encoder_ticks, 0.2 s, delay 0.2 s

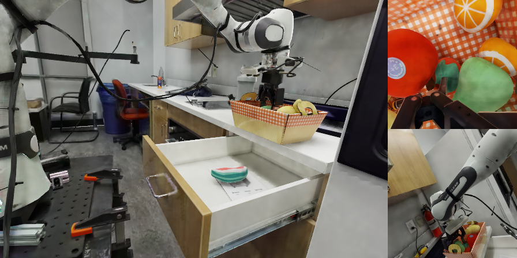R joints 10 46 -4 -69 4 118 21, 763 96 259, 5 2 -100, 27 96 3, 85. Camera 220 -471 388, 37 89 -27, 93 -37 5
2156,2575,2003,1264,2098,3394,2283,85

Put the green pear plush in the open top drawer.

2158,2568,2002,1249,2096,3410,2278,41
